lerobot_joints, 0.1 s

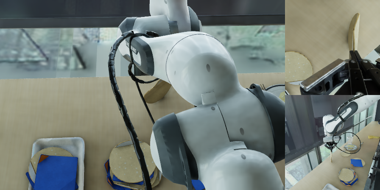R joints 14 59 -7 -69 5 127 53, 739 120 135, -2 -1 -100, 72 69 -2, 3. Camera -10 190 1211, 53 0 -85, -1 -100 0
{"j1.pos": 13.8, "j2.pos": 59.5, "j3.pos": -6.5, "j4.pos": -68.8, "j5.pos": 5.5, "j6.pos": 127.4, "j7.pos": 53.1, "grip.pos": 4}

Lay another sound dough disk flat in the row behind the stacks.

{"j1.pos": 13.7, "j2.pos": 57.5, "j3.pos": -6.4, "j4.pos": -72.4, "j5.pos": 5.5, "j6.pos": 130.2, "j7.pos": 52.2, "grip.pos": 3}
